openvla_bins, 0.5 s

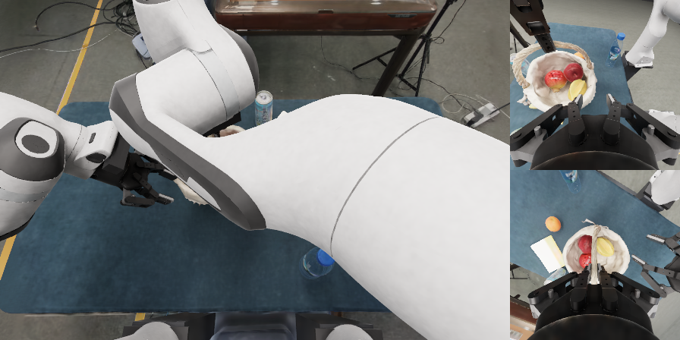R -97 -71 618, 2 41 91, -88 44 -18, 12. L -194 38 628, 66 39 65, 0 86 -51, 50. Camera 854, -2 -41 -91

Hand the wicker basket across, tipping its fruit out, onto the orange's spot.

128 127 129 128 129 128 0 128 128 128 129 128 128 150
